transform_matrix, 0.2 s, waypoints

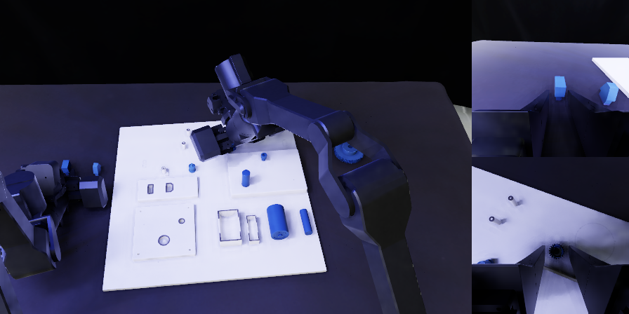R 506 -1 30, 44 21 -87, 44 -90 0, 31. L 437 337 11, 95 4 -31, 5 -100 1, 24. Camera -120 -2 713, 65 -1 -76, -1 -100 0
right matrix: 0.783 0.437 0.443 0.506 0.380 -0.900 0.215 -0.001 0.492 0.000 -0.870 0.030; gripper: 0.031
left matrix: 0.313 0.045 0.949 0.437 0.025 -0.999 0.040 0.337 0.950 0.011 -0.313 0.011; gripper: 0.024

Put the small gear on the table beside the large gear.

right matrix: 0.784 0.435 0.444 0.505 0.379 -0.901 0.213 -0.002 0.492 0.001 -0.871 0.029; gripper: 0.009
left matrix: 0.308 0.040 0.951 0.437 0.020 -0.999 0.036 0.337 0.951 0.008 -0.308 0.021
